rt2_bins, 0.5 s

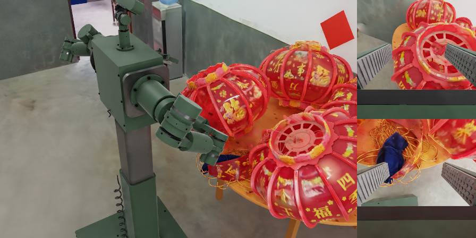R 435 -117 221, 50 -25 -83, -9 -97 23, 85. L 532 450 444, 87 -22 -44, 1 -89 46, 85. Base. Head 0 34. Camera -393 -1155 1298, 42 71 -56, 86 -51 0

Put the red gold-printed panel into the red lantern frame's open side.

0 128 128 128 128 128 128 0 128 128 128 128 128 128 0 145 117 129 128 128
